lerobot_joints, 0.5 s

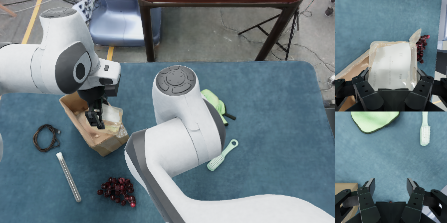R joints 17 -5 7 -136 1 130 29, 441 -53 226, -2 -1 -100, -78 -63 2, 56. L joints 0 10 -8 -114 -4 106 38, 503 164 236, -30 -5 -95, -95 -1 30, 72. Camera 252 -38 876, 39 0 -92, 1 -100 0
{"right_j1.pos": 17.2, "right_j2.pos": -5.1, "right_j3.pos": 6.9, "right_j4.pos": -135.8, "right_j5.pos": 0.6, "right_j6.pos": 129.6, "right_j7.pos": 29.5, "right_grip.pos": 66, "left_j1.pos": 0.2, "left_j2.pos": 9.6, "left_j3.pos": -8.1, "left_j4.pos": -113.8, "left_j5.pos": -3.8, "left_j6.pos": 106.4, "left_j7.pos": 37.5, "left_grip.pos": 85}

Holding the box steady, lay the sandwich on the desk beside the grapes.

{"right_j1.pos": 10.1, "right_j2.pos": -29.1, "right_j3.pos": 8.0, "right_j4.pos": -160.8, "right_j5.pos": -22.8, "right_j6.pos": 138.6, "right_j7.pos": 36.2, "right_grip.pos": 66, "left_j1.pos": -6.0, "left_j2.pos": -2.9, "left_j3.pos": -13.5, "left_j4.pos": -139.1, "left_j5.pos": -23.6, "left_j6.pos": 127.5, "left_j7.pos": 72.6, "left_grip.pos": 85}
